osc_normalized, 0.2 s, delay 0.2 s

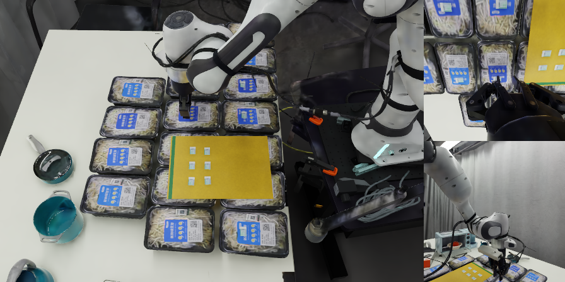R 590 -42 117, 0 1 -100, 0 100 1, 40. Camera 485 667 1036, 2 -54 -84, -100 -4 0

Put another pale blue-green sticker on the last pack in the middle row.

[-0.097, 0.195, -0.057, -0.012, 0.008, 0.014, 0.08]
